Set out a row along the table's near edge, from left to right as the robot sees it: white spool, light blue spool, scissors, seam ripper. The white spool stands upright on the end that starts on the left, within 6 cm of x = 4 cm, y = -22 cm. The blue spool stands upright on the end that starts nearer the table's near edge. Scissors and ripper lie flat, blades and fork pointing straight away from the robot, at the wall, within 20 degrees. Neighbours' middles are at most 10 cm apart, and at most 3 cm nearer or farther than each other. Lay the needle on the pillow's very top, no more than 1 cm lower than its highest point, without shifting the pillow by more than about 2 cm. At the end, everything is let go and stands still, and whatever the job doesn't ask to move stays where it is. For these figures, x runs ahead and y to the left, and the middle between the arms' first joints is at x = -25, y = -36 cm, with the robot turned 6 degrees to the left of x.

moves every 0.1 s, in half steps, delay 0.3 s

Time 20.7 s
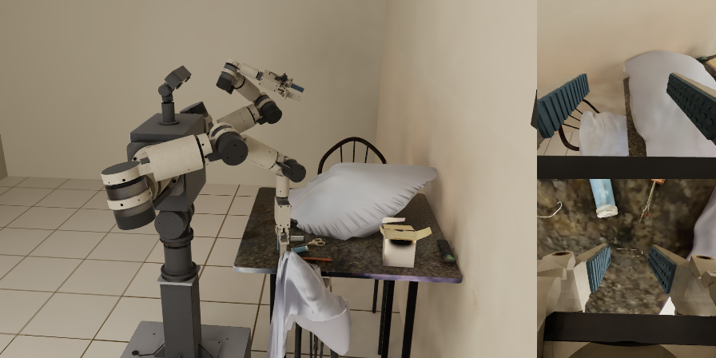C520 R508716655500600501516501401040e465604619 L534607791591540494482526405076e490622828

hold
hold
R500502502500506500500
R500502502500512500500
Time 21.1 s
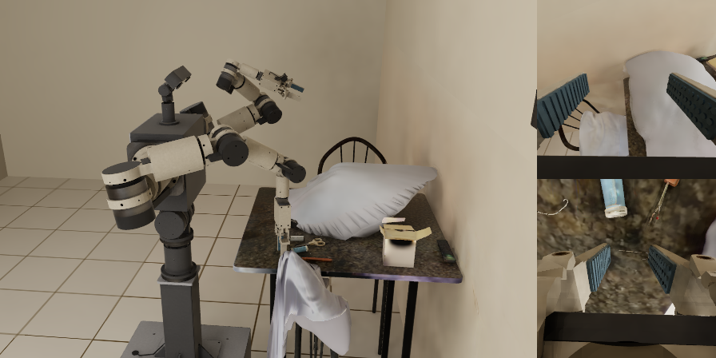C520 R508717656500600501518501402040e464606620 L534607791591540494482526405076e490622828

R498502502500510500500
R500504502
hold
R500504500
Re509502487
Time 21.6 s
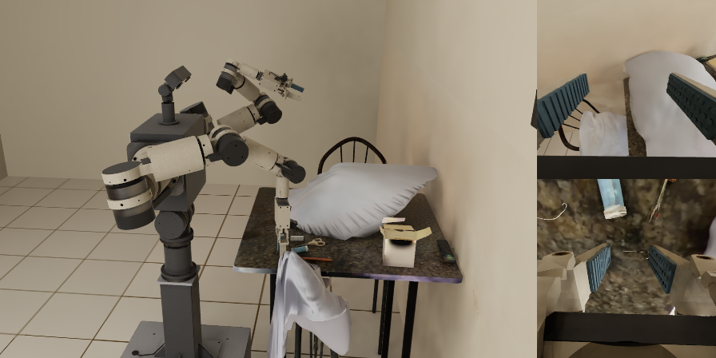C520 R508717657500600501512501401040e464606620 L534607791591540494482526405076e490622828

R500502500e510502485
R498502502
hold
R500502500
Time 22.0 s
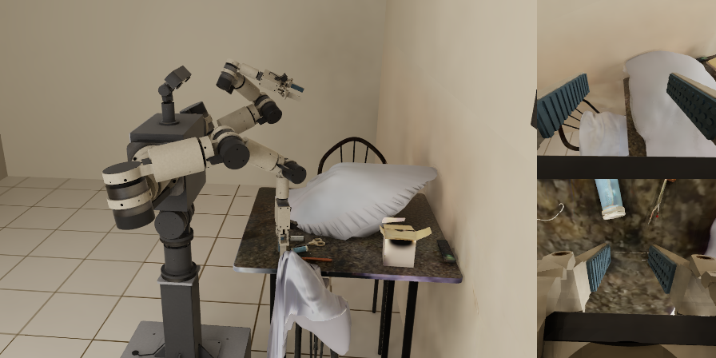C520 R508718657500600500512500401040e465607619 L534607791591540494482526405076e490622828

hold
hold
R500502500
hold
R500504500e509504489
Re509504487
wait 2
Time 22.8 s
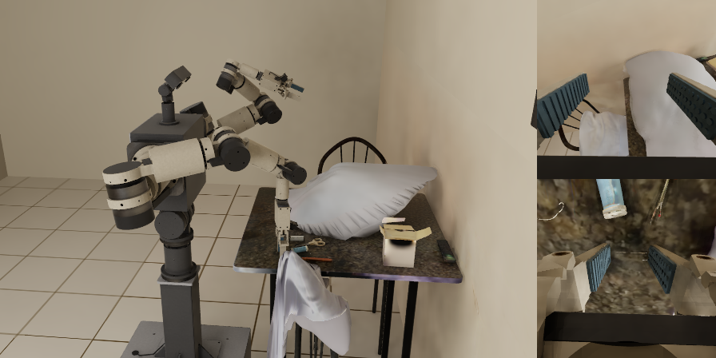C520 R508719657500600500512500401040e466607619 L534607791591540494482526405076e490622828

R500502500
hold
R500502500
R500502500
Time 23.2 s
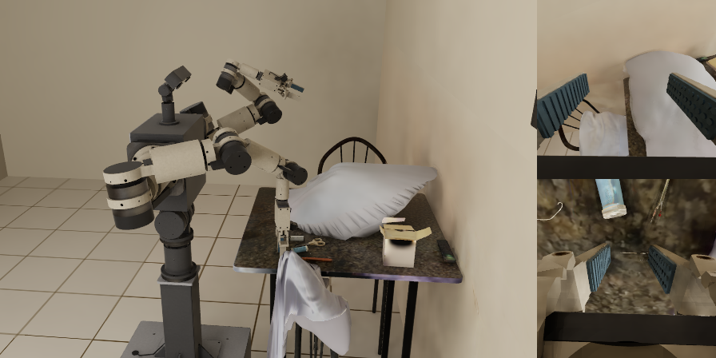C520 R508719657500600501512501401040e467608617 L534607791591540494482526405076e490622828

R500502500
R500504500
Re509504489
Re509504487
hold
